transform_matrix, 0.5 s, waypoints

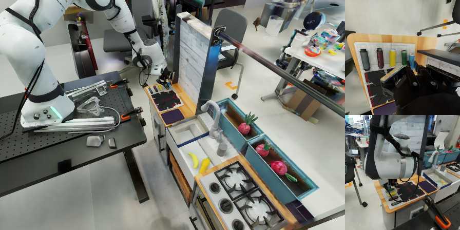R 625 179 34, 32 1 -95, 95 8 32, 16. Camera 272 -754 811, 25 63 -74, 93 -38 0
matrix: -0.083 0.945 0.316 0.625 0.996 0.083 0.013 0.179 -0.014 0.316 -0.949 0.034; gripper: 0.016

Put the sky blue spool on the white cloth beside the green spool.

matrix: -0.080 0.938 0.336 0.635 0.997 0.079 0.017 0.177 -0.010 0.336 -0.942 0.021; gripper: 0.000
